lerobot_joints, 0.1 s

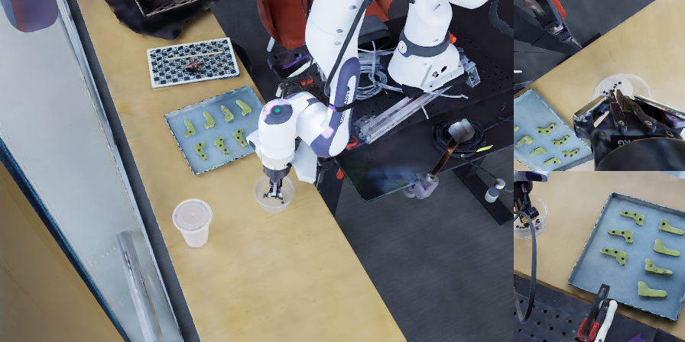R joints 19 46 -1 -121 4 166 43, 503 163 32, -2 1 -100, 47 88 0, 12. Camera 849 869 1241, -22 -54 -82, -93 38 0
{"j1.pos": 19.5, "j2.pos": 46.3, "j3.pos": -1.1, "j4.pos": -121.2, "j5.pos": 4.0, "j6.pos": 166.2, "j7.pos": 43.0, "grip.pos": 14}

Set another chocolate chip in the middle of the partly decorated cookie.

{"j1.pos": 20.8, "j2.pos": 47.4, "j3.pos": -2.2, "j4.pos": -120.8, "j5.pos": 4.1, "j6.pos": 167.8, "j7.pos": 44.4, "grip.pos": 14}
